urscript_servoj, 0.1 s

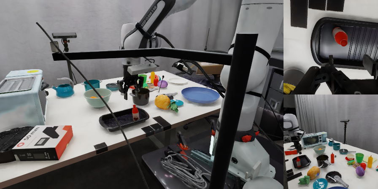R joints 21 -2 7 -143 0 143 21, 412 225 138, 1 1 -100, -13 99 0, 60. Camera -338 570 485, 82 -44 -38, -48 -88 0
servoj([0.3660, -0.0367, 0.1298, -2.5002, 0.0062, 2.4949, 0.3715])
rq_move(80)

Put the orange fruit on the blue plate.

servoj([0.3611, 0.0620, 0.1270, -2.3336, -0.0152, 2.4556, 0.3001])
rq_move(60)
